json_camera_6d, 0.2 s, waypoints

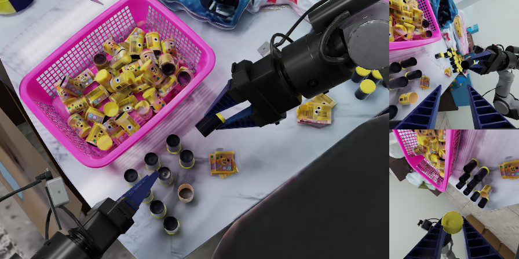R 35 -18 742, -75 35 56, 64 60 47, 30. L -76 80 720, 58 -68 45, 39 -25 -89, 46. Camera 899, 0 -33 -94
{"right": {"position": [0.035, -0.018, 0.742], "rotation": [0.172, -0.714, 0.679, 0.642, 0.604, 0.472], "gripper": 0.030}, "left": {"position": [-0.076, 0.080, 0.720], "rotation": [-0.716, -0.687, -0.126, 0.394, -0.248, -0.885], "gripper": 0.046}}

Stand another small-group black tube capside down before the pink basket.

{"right": {"position": [0.007, 0.003, 0.727], "rotation": [0.268, -0.552, 0.790, 0.541, 0.764, 0.351], "gripper": 0.018}, "left": {"position": [-0.081, 0.062, 0.713], "rotation": [-0.783, -0.619, -0.055, 0.248, -0.229, -0.941], "gripper": 0.047}}
